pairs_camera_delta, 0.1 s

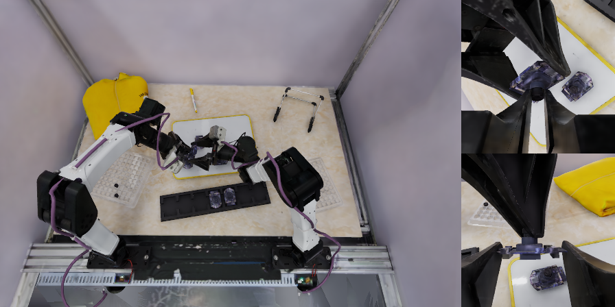R -133 -5 882, -99 -15 -6, 11 -88 46, 64. L -150 -10 864, 70 38 61, -59 79 19, 13. Camera 931, 2 -46 -89

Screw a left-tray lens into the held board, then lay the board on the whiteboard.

R: position x=+0 y=+3 z=+1 rotation rx=-0.2 ry=+0.0 rz=-0.3 grip=-41 | L: position x=+3 y=+4 z=-3 rotation rx=-0.8 ry=+1.3 rz=+0.4 grip=-13
